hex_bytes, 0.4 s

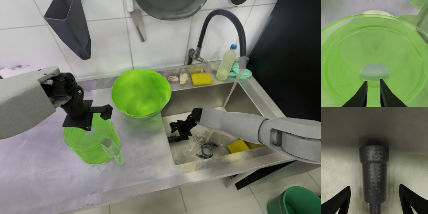R 95 846 441, -56 81 -17, -31 -1 95, 62. L -256 498 295, 0 100 0, 3 0 -100, 16. Base. Head -12 52. Camera 652, 1 79 61, 100 -1 0

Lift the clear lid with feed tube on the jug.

7DF8028DA7FA7F98054B280080A8AB7F78017FFD3B800800800800800
